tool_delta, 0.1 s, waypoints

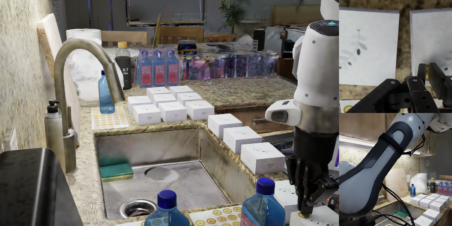R 263 397 613, 0 100 1, 25 1 -97, 5. Camera 459, 0 32 95, 100 0 0

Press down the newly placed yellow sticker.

R497503505499500501499
